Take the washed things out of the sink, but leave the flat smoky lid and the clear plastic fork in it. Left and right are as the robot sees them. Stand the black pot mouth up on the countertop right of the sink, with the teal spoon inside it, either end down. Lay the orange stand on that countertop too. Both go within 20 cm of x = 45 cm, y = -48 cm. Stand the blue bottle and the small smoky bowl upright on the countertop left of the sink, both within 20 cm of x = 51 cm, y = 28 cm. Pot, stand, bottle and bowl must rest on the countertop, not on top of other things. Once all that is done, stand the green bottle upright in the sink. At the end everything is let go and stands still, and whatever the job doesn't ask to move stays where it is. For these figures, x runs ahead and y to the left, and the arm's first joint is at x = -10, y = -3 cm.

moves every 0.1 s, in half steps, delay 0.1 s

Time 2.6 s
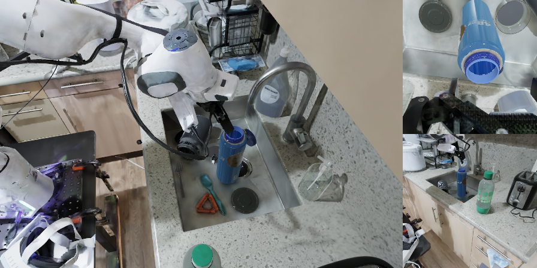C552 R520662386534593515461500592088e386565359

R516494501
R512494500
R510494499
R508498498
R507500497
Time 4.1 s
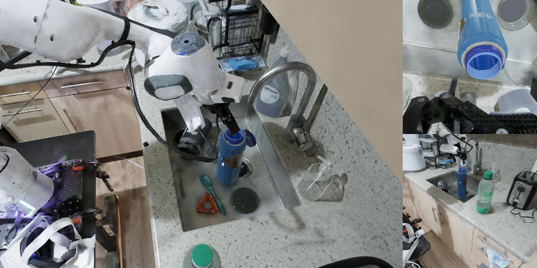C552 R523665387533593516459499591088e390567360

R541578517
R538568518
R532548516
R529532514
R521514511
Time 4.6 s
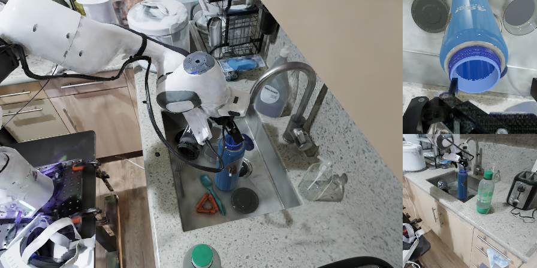C552 R527678388532593515460499591088e398573362

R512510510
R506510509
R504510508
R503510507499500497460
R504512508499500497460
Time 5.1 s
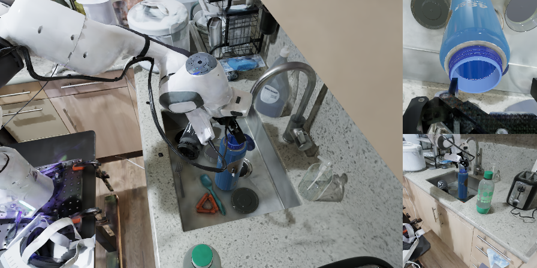C552 R529678389533593516460499591086e400574362

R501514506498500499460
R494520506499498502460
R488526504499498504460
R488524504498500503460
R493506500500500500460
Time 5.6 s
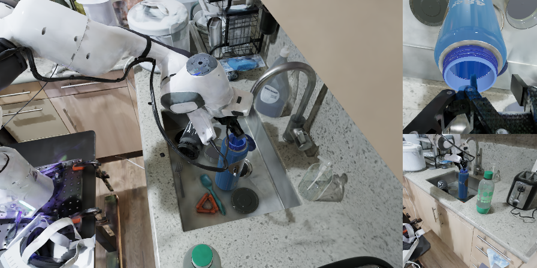C552 R530681390533593516459499591037e401575362

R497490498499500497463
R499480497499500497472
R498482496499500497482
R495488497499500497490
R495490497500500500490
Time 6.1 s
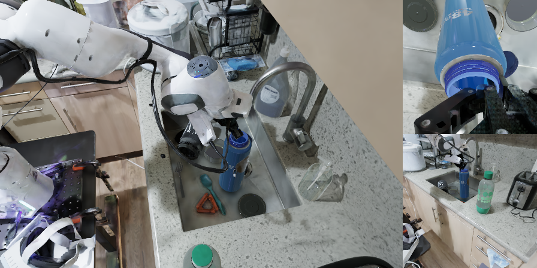C552 R530681390533593516459499591010e401575362

R497490498500500500490
R498490496
R499494497
hold
hold
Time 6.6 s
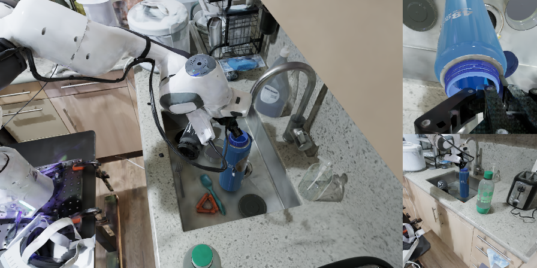C552 R530679389534593516459500591010e400574362

hold
hold
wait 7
R498468499500502500490
R494436498500504500490
R479394498501514498490
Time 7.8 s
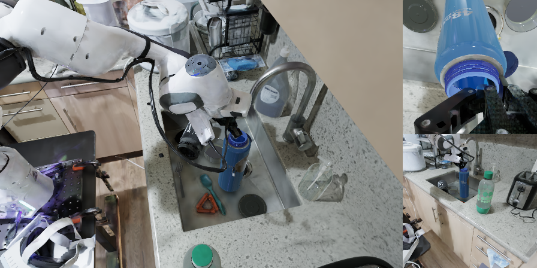C552 R529678389533593515459500591010e398573362

R463360497501522498490
R450344503500528500490
R440340511500532500490
R437350523500532500490
R438364529502532501490
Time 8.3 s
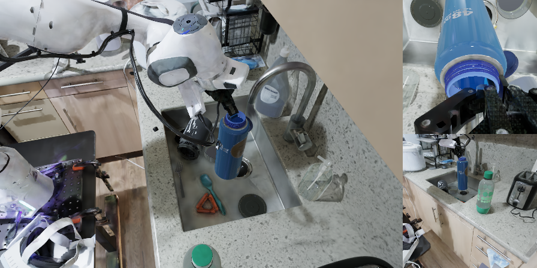C552 R523650391536593510471501596010e387566360

R451396528502528501490
R463424524502524501490
R482460512500516500490
R497486505500510500490
R506500502500508500490
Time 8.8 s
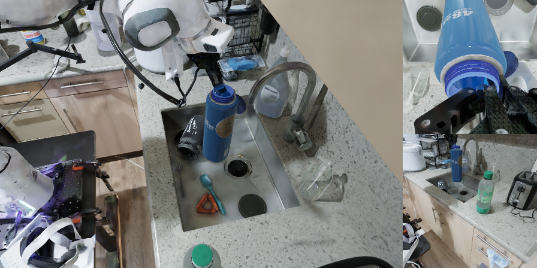C552 R516634395537593506482500598010e377561359

R509506501502506501490
R508504503
R508504505
R508504505
R507502507
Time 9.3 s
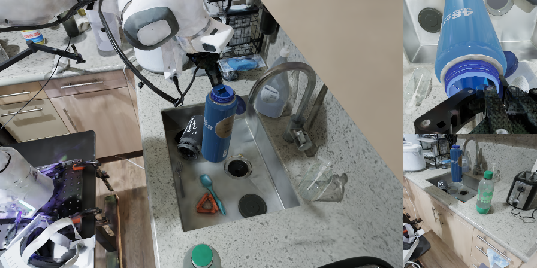C552 R516635394536593506484500599010e377561359

R508500505
R508498503
R506498502
hold
hold
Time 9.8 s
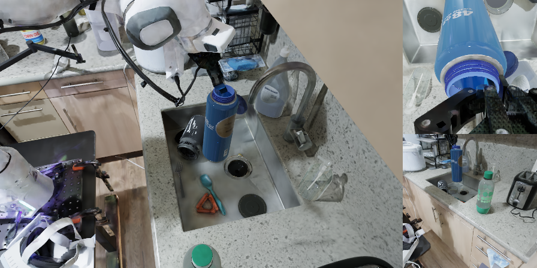C552 R517635395536593506484500599010e377562360

hold
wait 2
R491498535501500498490
R486494569503502499490
R476488616504504498490
R472486649
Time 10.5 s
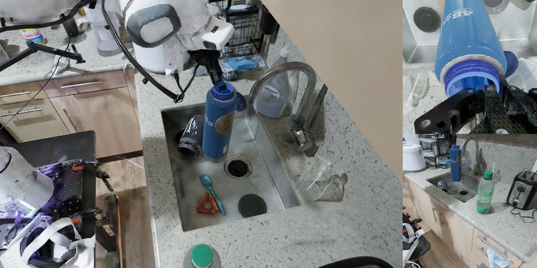C552 R516634400537593507485499599010e378562361

R467486663501504498490
R466488664499506497490
R465490659499508497490
R464494653499508497490
R459498650499506497490
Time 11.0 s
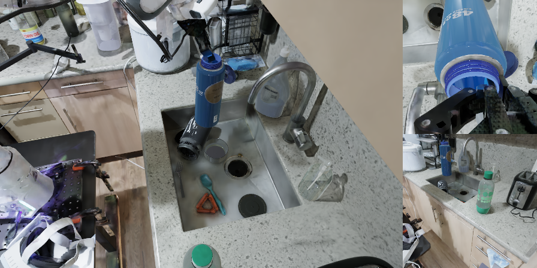C552 R507632435538592509488496599010e378563368

R456500648499506497490
R447504647499506497490
R442508646499508497490
R439512640499508497490
R439514632501506496490
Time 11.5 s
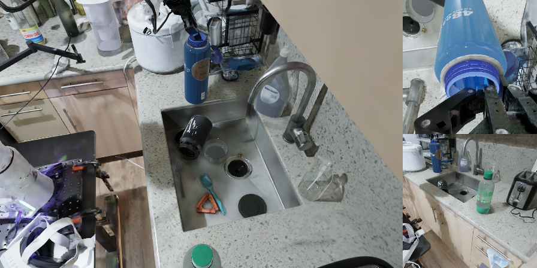C552 R495633464539592509491494599010e380566377

R449516615501506496490
R456516600499506497490
R470524571
R484532549
R498534525
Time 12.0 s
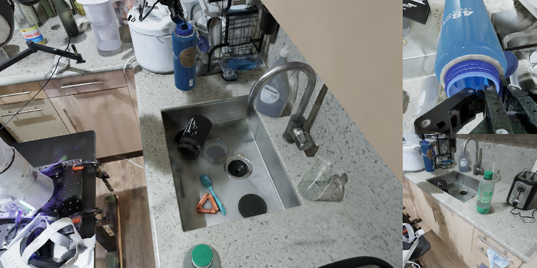C552 R484637483539592509494493600010e381569384

R506532509
R508520503
R508508503
R508500503
R507496504503500495490
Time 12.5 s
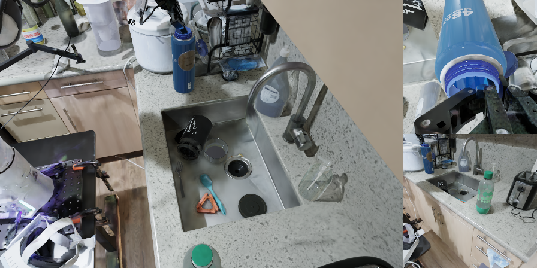C552 R484641483538592507495494600010e382571386

R505496503503500495490
R503498502
hold
R498504499
R497504498
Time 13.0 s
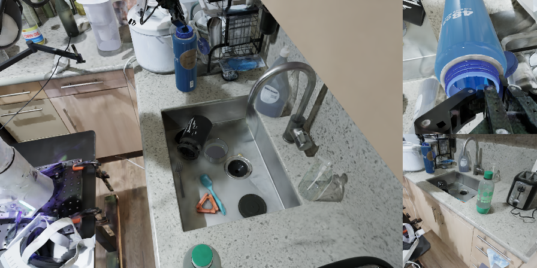C552 R485640484540591508495493600010e383571386

R497504498
R497504498
R497502498
R497500498
R498498496
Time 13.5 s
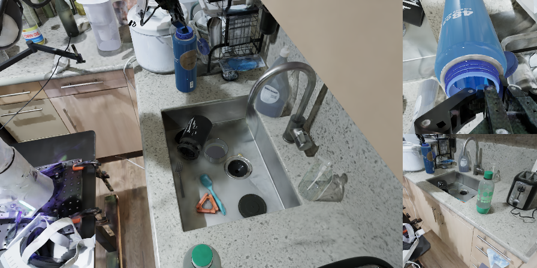C552 R485641484540591508495493600010e383571386

R498496496
R498496496
R498496496498500499518
R498496496498500499518
R491468496500500500518
R484444495500500500510
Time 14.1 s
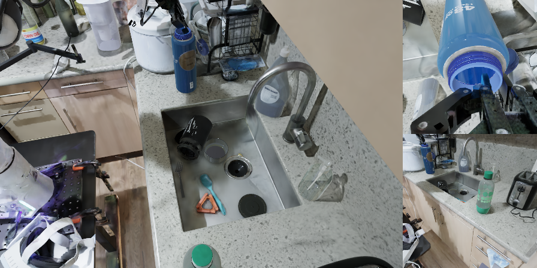C552 R485640484541591509495493600023e382570385

R488444482500504507500
R493452467498510513500
R514482428501520524512
R535510396502526533512
R554540370505530537510
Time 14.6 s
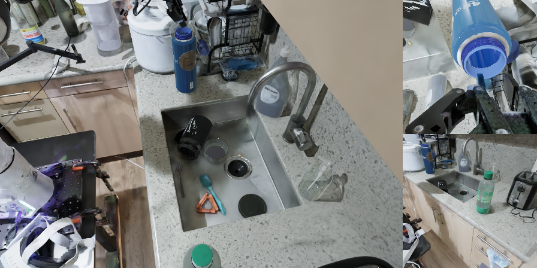C552 R486631475537593507504491600039e381568381

R562558359506530538500
R556584367506526535500
R547608378505522532500
R536632397504516527500
R533646409504514524500
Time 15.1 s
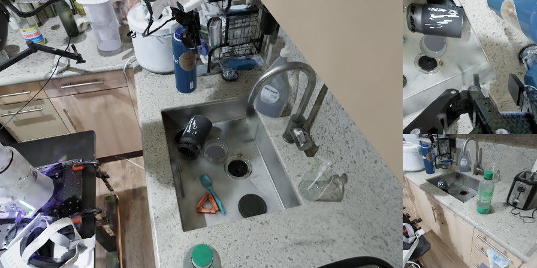C552 R497642450522598504524491597040e385568376

R533654421506510520500
R535658425506508516500
R536660428506506513500
R534662429506506513500
R534662434507506512500
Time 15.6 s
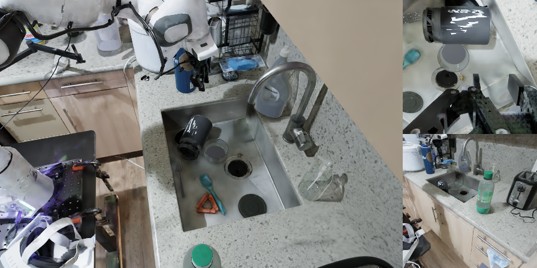C552 R504672430511599503534493594040e394573374

R536664435505504511500
R537664436505504511500
R537666436503504509500
R539662437504504508500
R541660438504504508500
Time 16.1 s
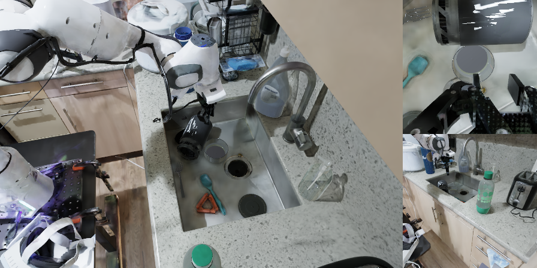C552 R509701416506600504539494592040e405581373

R536632452504502508500
R533606464504502505500
R530564486
R525534502
R519516510
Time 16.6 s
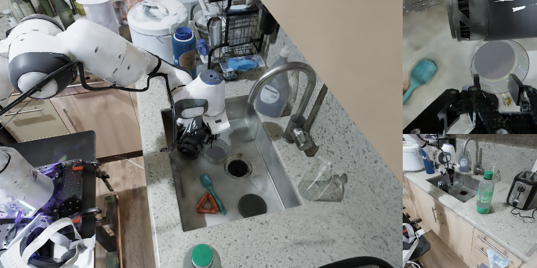C552 R511719407504600505542494590040e413590373

R518510512
R515510510
R512514508
R505514503
R503510499
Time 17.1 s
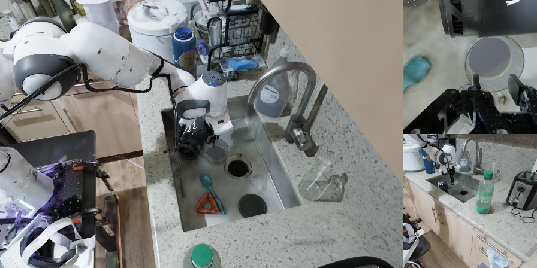C552 R514719409504600507541492591040e414591373

R499504497
R498498496
R497494498
R497494498
R496496499
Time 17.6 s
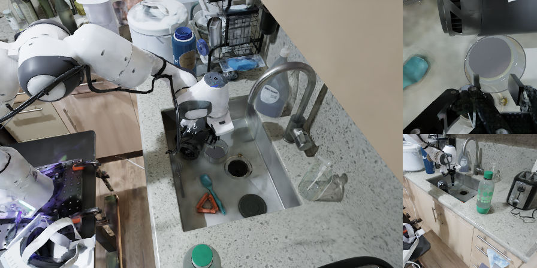C552 R514720409503600506541493591040e415593374

R496496499
R496498499
R496496499
R496496499
R496496499
R489520483
R481542466
R478568457
R482586455
R490588467
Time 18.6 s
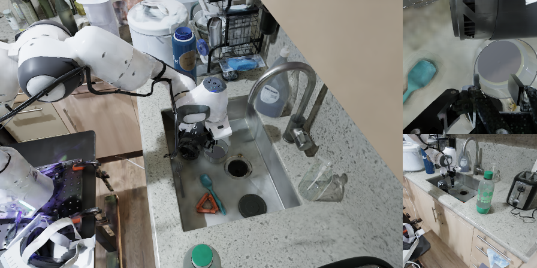C552 R511725405502600505541494591040e415593374

R498584482
R503566495
R506552502
R509532504
R511520505
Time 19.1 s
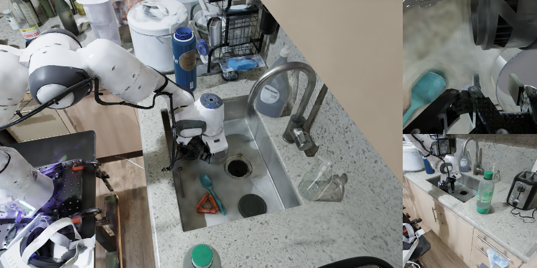C552 R509737401501600505542495591040e418598373

R513512506
R513510506
R513510506502500497460
R513512506502500497460
R511512505504500498462
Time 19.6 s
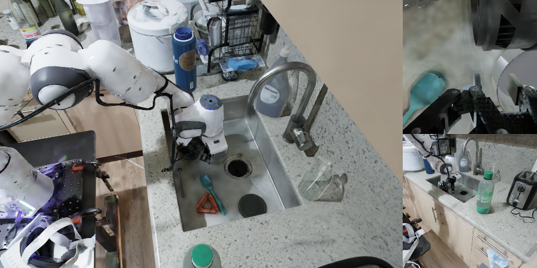C552 R509737401502600505542495591033e419599373

R509510504504500498472
R507508504503500499482
R505504503503500499491
R501502503500500500495
R497502501500500500495
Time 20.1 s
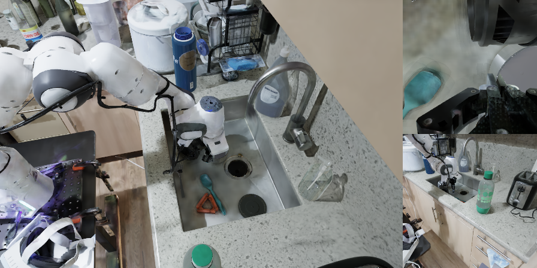C552 R511738402503600507542493591005e420600373

R497502501499500502495
R497502501
R497502501
R496502499
R496502499
R496502499
R496502499
R500472493499496502495
R503440488499494502495
R509394475500484500495
R514350464500478500495
R501320469500472500495
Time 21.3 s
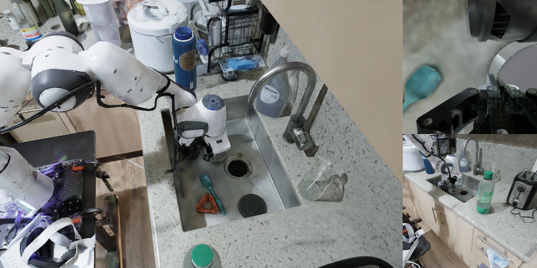C552 R512732401502600507537493593005e418596372

R482306481500468500495
R447322515499464497495
R414346544499462497495
R381384568498464499495
R364412580498466499495
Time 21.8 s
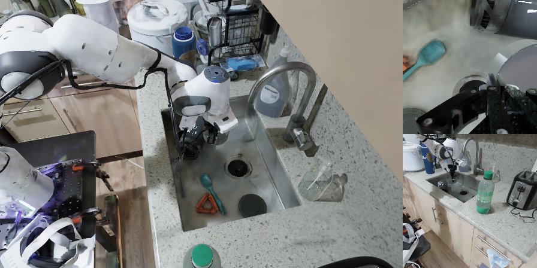C552 R510706404501600509519491598005e409584368

R358432586497470498495
R358442586497472498495
R363446585495474497495
R367446583496474495495
R372448581497476493495
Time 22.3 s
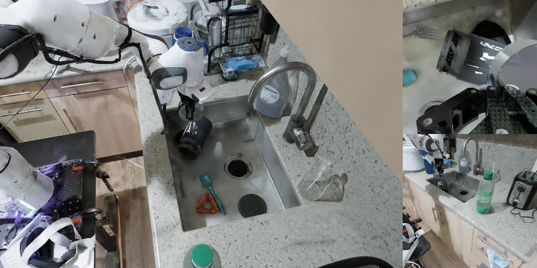C552 R485697427497600509498491600005e396573371

R375450581497478493495
R381458575497480493495
R388466572498480492495
R404486559498480492495
R419502550498482492495
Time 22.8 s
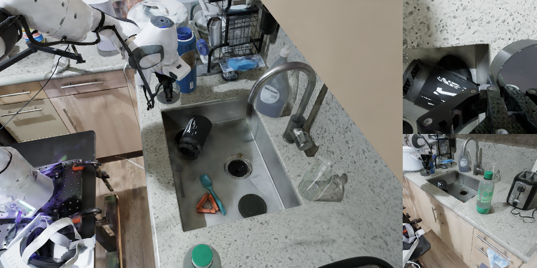C552 R463693447495600508481491598005e387569374

R447520525500486493495
R471532507500490493495
R493532493501496491495
R504530491501498491495
R507516490500498493495
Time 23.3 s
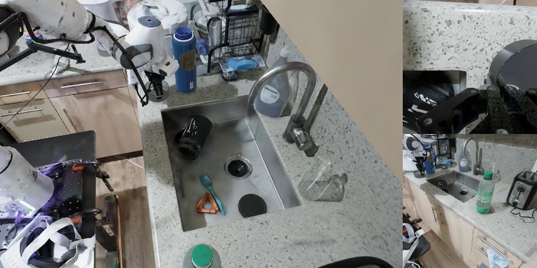C552 R455700451495600507474492596005e386569377

R507504490500500493495
R505502489
R505502489
R505502489
R505502489
R502502489
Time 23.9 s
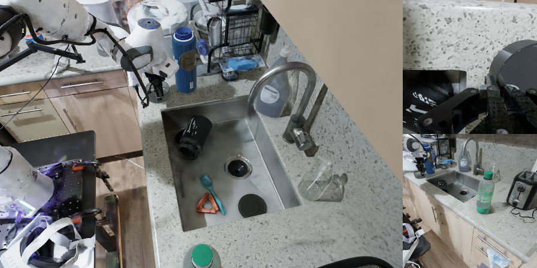C552 R456700451497600507473492596005e387569377

R500502488
R499502487
R498502489
R498502489
R498502489
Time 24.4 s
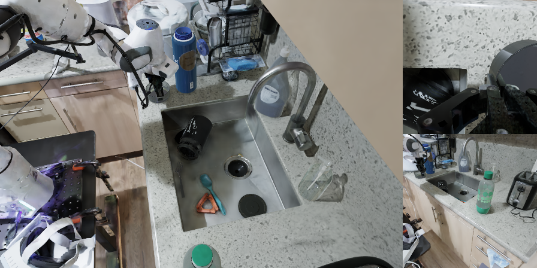C552 R456700451498600508474492596005e386569377

R497502491
R497502493
R496502495
R495502497
R497502498
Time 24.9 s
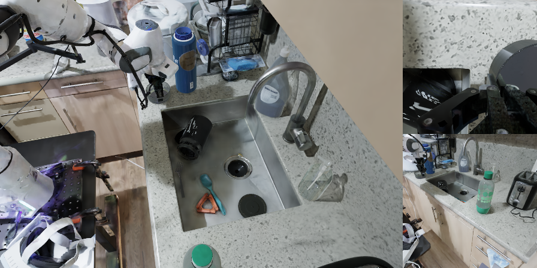C552 R457700450499600508474492596005e386569377

R497502498
R497502498
R497502498
R497502498
R497502498
R497502498
R497502498
R497502498499498502529
R497500498499498502529
R496466499499496502528
R502424508502496501519
R521402509501476498510
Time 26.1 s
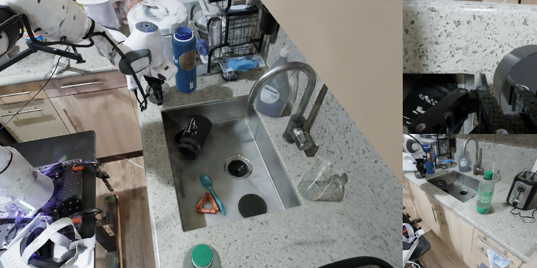C552 R456700448498600506474494596033e386568376

R536394504501456498500
R580428491499434497540
R619468475498422499540
R642518455496414499540
R653554442496410499540
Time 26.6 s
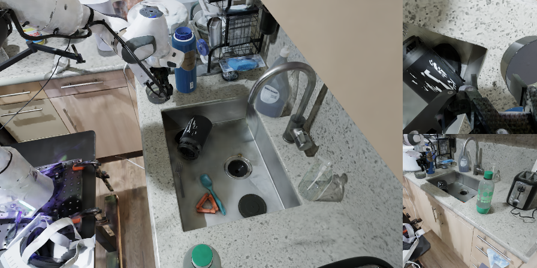C552 R468690443500600503441498580055e387569373

R645582435496408502533
R637592434496408502524
R613576452499424502515
R594556470503440499506
R564526497506462499500
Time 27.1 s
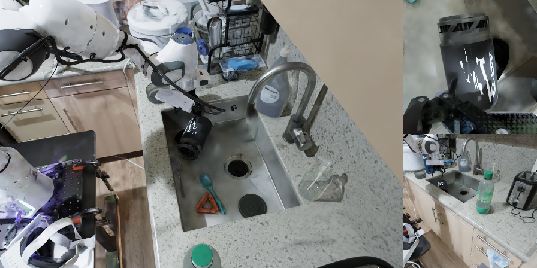C552 R488707425499600497409500542088e401577373

R545502515506478499500
R531486525506488499500
R525480528507492497500
R521480526506494499500
R518482526506494499500
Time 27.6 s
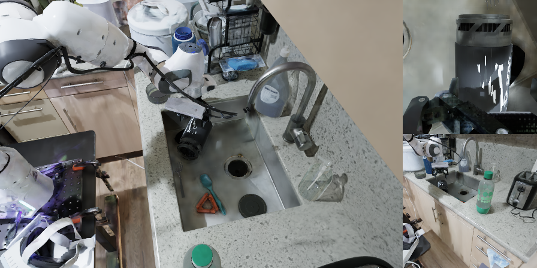C552 R491709424499600497406500534088e405581372

R516486523506496499500
R510494514
R504500505
hold
R497504498
